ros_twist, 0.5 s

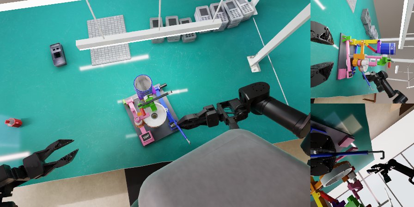R 263 -78 96, -4 99 -17, 58 16 80, 7. L 261 359 152, 35 -91 -23, -93 -36 0, 36. Camera 168 51 861, 27 -6 -96, -21 -98 0

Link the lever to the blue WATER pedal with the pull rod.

right_twist: {linear: {x: 0.018, y: 0.006, z: 0.021}, angular: {x: -0.07, y: 0.24, z: 0.00}}
right_gripper: {position: 0.000}
left_twist: {linear: {x: 0.000, y: 0.000, z: 0.000}, angular: {x: 0.00, y: 0.00, z: 0.00}}
left_gripper: {position: 0.037}
